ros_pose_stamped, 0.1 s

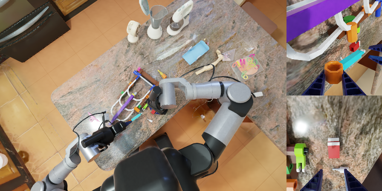R 248 -169 67, -8 16 -98, -88 -48 0, 33. L 248 -7 72, 12 -71 -69, 13 -68 72, 26. Camera 223 -84 960, 15 -7 -99, -43 -90 0
right_pose: {position: {x: 0.2476, y: -0.1694, z: 0.0667}, orientation: {x: -0.856, y: 0.510, z: 0.076, w: 0.046}}
right_gripper: {position: 0.0331}
left_pose: {position: {x: 0.2484, y: -0.0066, z: 0.0722}, orientation: {x: 0.916, y: 0.081, z: 0.030, w: 0.391}}
left_gripper: {position: 0.0258}

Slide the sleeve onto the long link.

right_pose: {position: {x: 0.2482, y: -0.1729, z: 0.0626}, orientation: {x: -0.856, y: 0.510, z: 0.076, w: 0.045}}
right_gripper: {position: 0.0342}
left_pose: {position: {x: 0.2484, y: -0.0066, z: 0.0722}, orientation: {x: 0.916, y: 0.081, z: 0.029, w: 0.391}}
left_gripper: {position: 0.0000}
